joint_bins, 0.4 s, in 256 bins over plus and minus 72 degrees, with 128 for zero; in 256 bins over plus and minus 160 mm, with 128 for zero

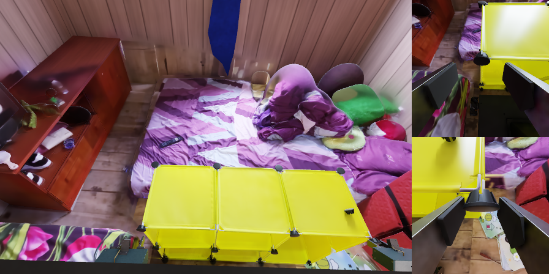R joints -137 52 116 -79 102 29 -67, 318 -707 6, 62 -1 -78, -1 -100 0, 39. L joints -50 -69 144 -103 79 56 -95, 292 265 57, 75 1 -66, 2 -100 0, 59. Torso joints 145. Base. Camera 108 -1 887, 66 0 -76, 2 -100 2

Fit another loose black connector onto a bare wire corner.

131 127 126 129 125 127 131 106 128 128 128 128 128 128 128 189 128 128 128 128
